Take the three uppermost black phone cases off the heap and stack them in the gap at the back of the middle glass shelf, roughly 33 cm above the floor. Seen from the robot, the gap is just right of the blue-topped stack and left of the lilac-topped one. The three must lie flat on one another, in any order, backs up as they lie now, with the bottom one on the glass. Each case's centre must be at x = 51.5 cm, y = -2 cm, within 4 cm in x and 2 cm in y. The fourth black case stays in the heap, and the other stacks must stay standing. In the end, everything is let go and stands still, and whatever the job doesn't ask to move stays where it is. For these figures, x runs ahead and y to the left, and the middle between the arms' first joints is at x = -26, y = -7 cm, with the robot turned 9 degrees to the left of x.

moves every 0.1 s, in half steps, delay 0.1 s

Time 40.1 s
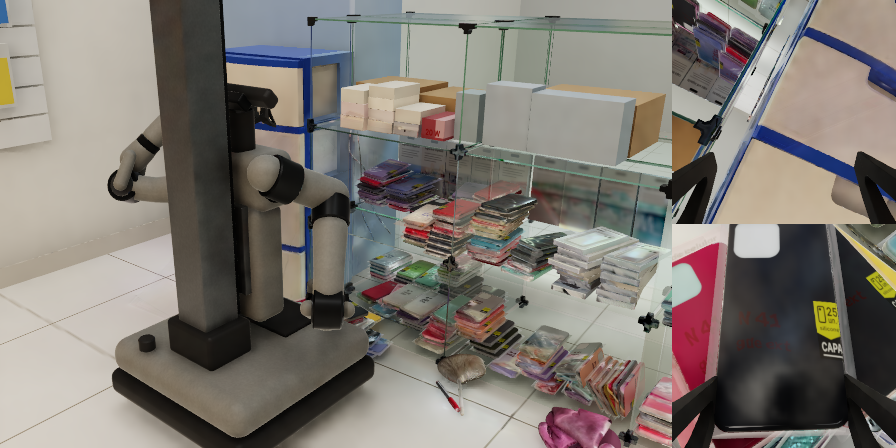C520 R493726683497570571600499505077e495665568 L447600719550564559413540530089e360627674

R499458502515500502490
R493488498
hold
hold
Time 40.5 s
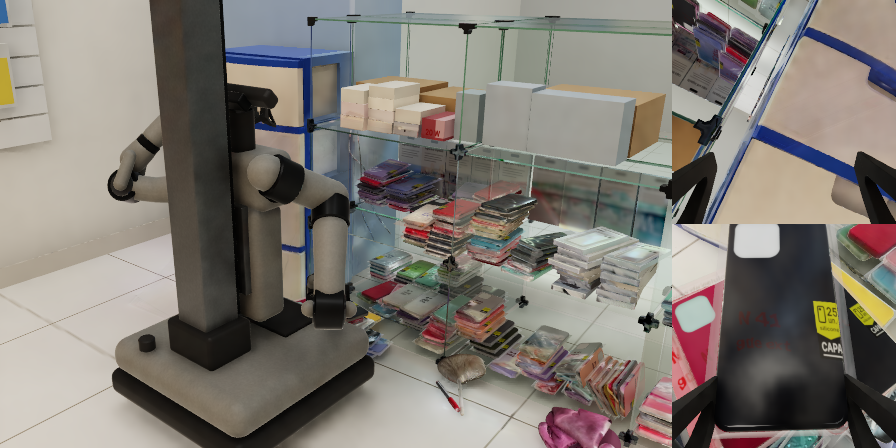C520 R493720684497564576600499505077e496664566 L447600719550564559413540530089e360627674

hold
R503488497506500500490
R505478495511500501490
R506454486523494500490
R503436482533490499490
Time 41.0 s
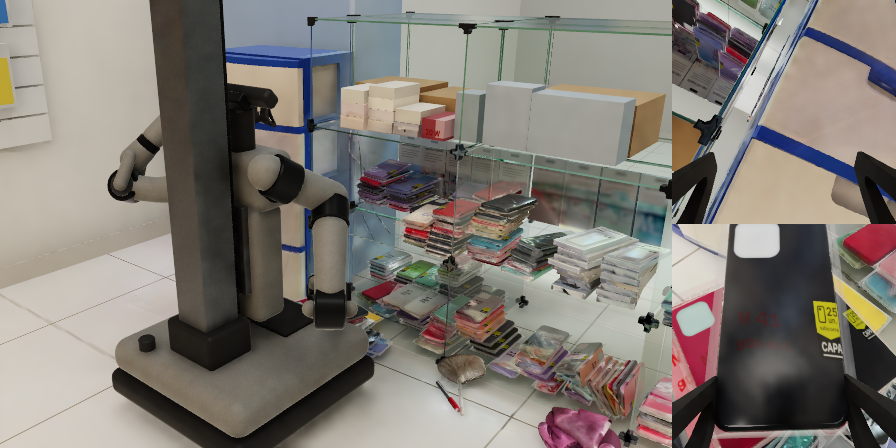C520 R495716684497559580600499505077e497662563 L447600719550564559413540530089e360627674

R492434479534486495490
R478438481533484491490e534460465
R475436493533486484490e530470481
R480436502531488479490
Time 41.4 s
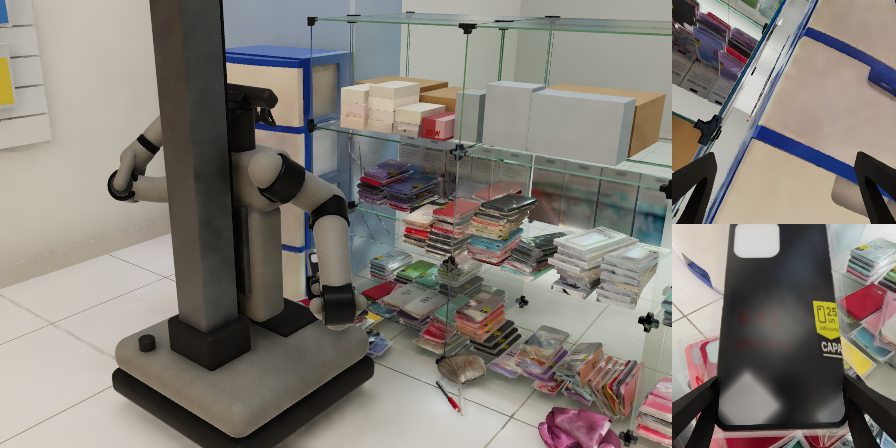C520 R493704681490539592599492514077e501656556 L447600719550564559413540530089e360627674

R493424525533494476490
R499416542535498476490
R519408559532506472490
R533400572527512471490
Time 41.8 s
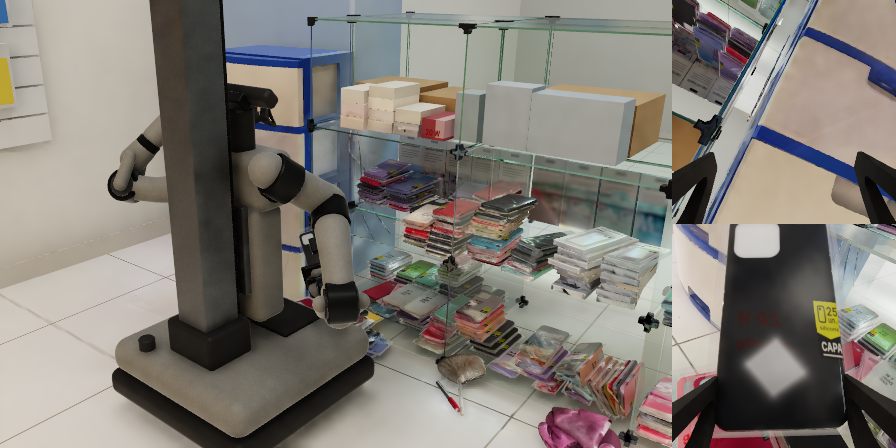C520 R491690686491520597595473515077e502656556 L447600719550564559413540530089e360627674

R550400575521520471490
R559400575516524475490
R563404576509528481490
R560402579506530486490e476542584
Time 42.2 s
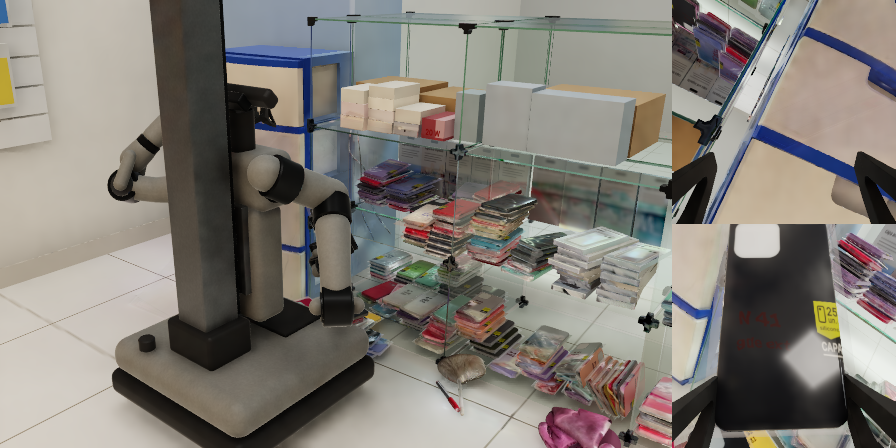C520 R501672701508511599589454498077e499663569 L447600719550564559413540530089e360627674

R558408579500530494490e473542597
R555418578497528503490
R554434566496524509490
R555452555495522512490
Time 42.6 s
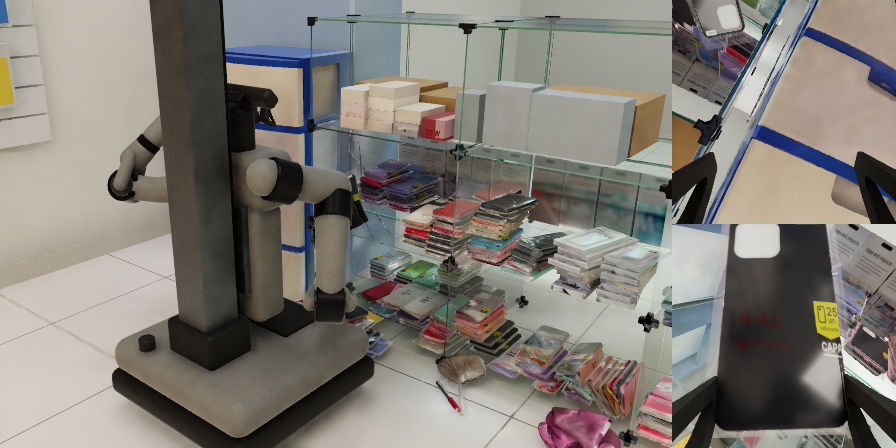C520 R512659714526512596587454482077e496669584 L447600719550564559413540530089e360627674

R544472544491518513490
R548472538492518517490
R556470536493520521490
R547476528497518518490
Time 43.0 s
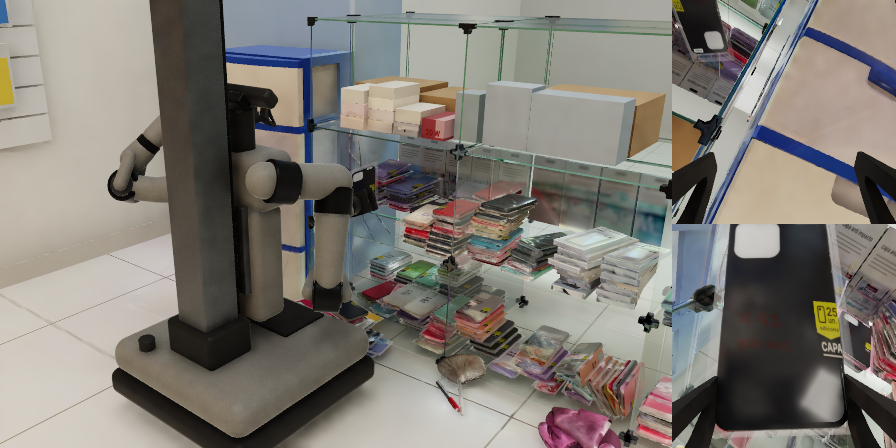C520 R524653722540523589588462470077e494671602 L447600719550564559413540530089e360627674

R549476526497518520490
R559484525496520524490
R551484519497516520490
R545484518500516521490
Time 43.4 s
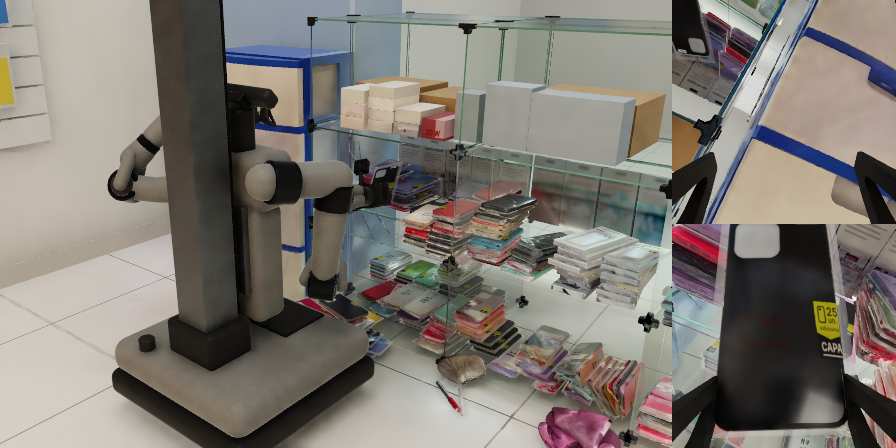C520 R534651725547530583587472460077e492669614 L447600719550564559413540530089e360627674

R557498517497522528490
R569506516499528532490
R559504518502526530490
R552514514502528529490
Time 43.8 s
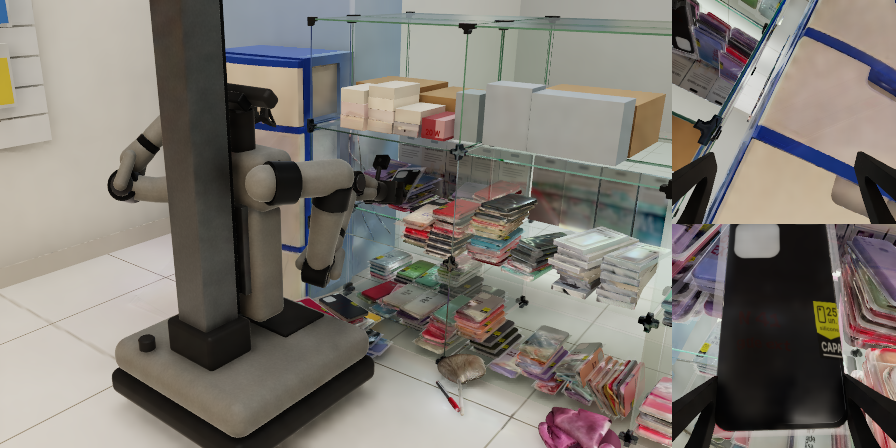C520 R546652728552541575584487448077e488666627 L447600719550564559413540530089e360627674

R548520514499530527490e459462574
R539518526493522525490e478450577
R540516532485516521490
R544510539482512516490
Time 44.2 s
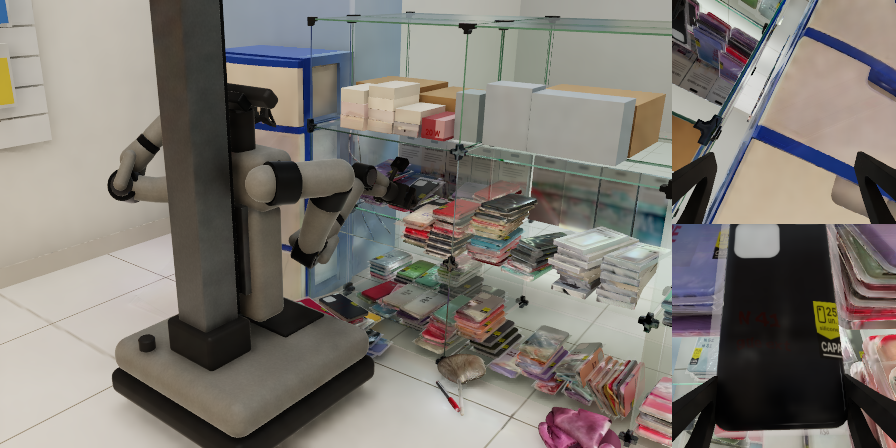C520 R555658732555554564576500435077e483658641 L447600719550564559413540530089e360627674

R544502544483510513490
R527494530490504507490
R524492526493502506490
R526504526493502506490
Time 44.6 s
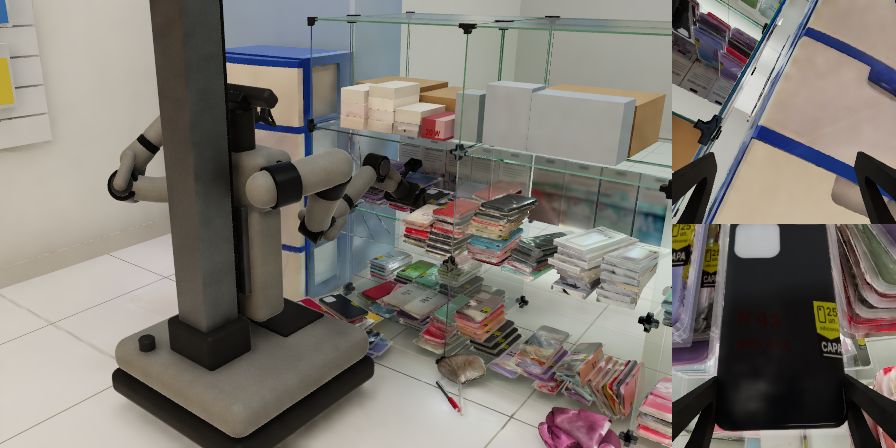C520 R562662738552565555572500431077e488646652 L447600719550564559413540530089e360627674

R524504524493504506490
R518494526496502501490
R515492523498500501490e525466514
R516498514e525474507
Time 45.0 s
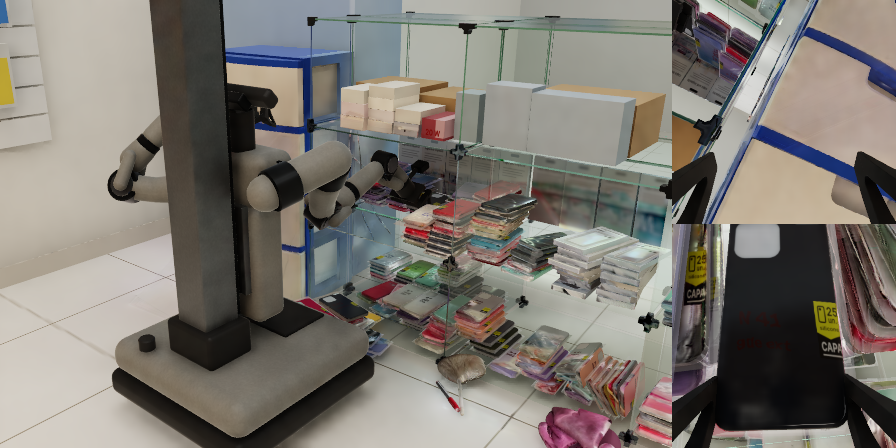C520 R567665743550570551571501429077e492638657 L447600719550564559413540530089e360627674

R513498511498500499490
R514504504
R510502507
R510502507
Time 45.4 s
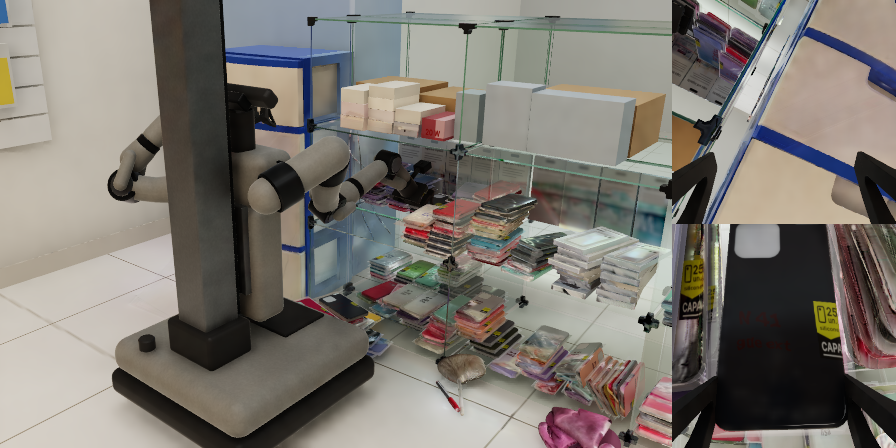C520 R569666745549571551571501430077e494635658 L447600719550564559413540530089e360627674

R507502504
R505500503
R507500502
R506500500
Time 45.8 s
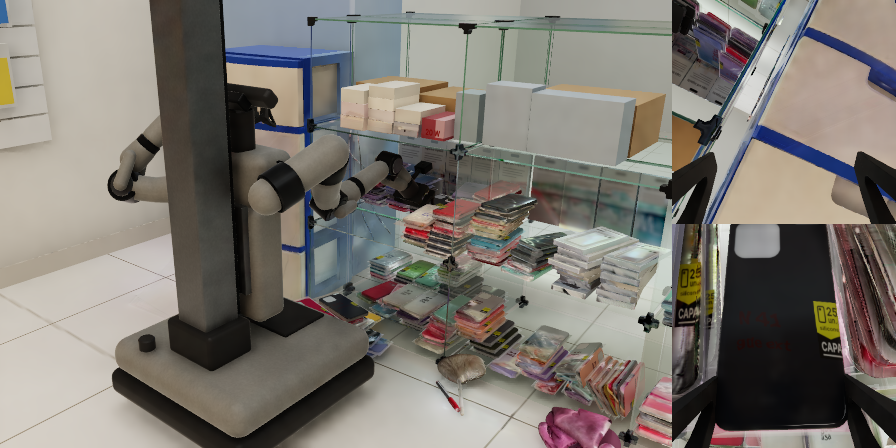C520 R569667746549571551571501430077e495633659 L447600719550564559413540530089e360627674

R504498499
hold
hold
hold
